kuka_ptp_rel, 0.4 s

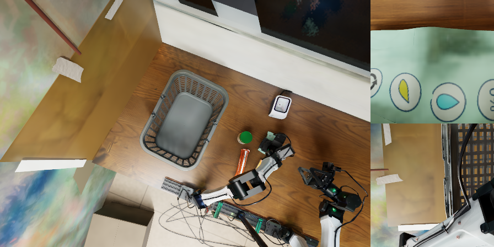R joints -8 76 45 32 -78 93, 324 -119 327, 33 94 -1, -2 0 -100, 96. L joints -39 131 87 -20 -17 -31, 437 -33 15, 53 -4 -85, -7 -100 0, 77. Camera 180 396 1390, 13 5 -99, 37 -93 0

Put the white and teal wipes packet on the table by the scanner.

R: GRIP(96.8)
L: PTP_REL {A1 -0.11, A2 0.01, A3 -0.05, A4 0.18, A5 -0.26, A6 -0.26}
L: GRIP(96.4)
